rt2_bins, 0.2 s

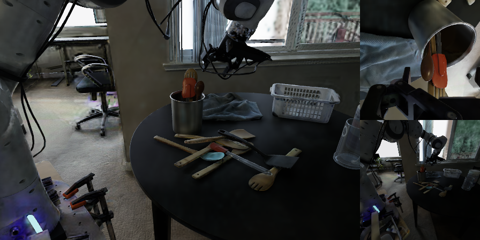R 703 25 265, -9 49 -87, -86 40 31, 88. Camera 5 -568 525, 59 67 -45, 74 -67 -2

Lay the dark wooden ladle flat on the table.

0 134 127 125 130 128 130 0
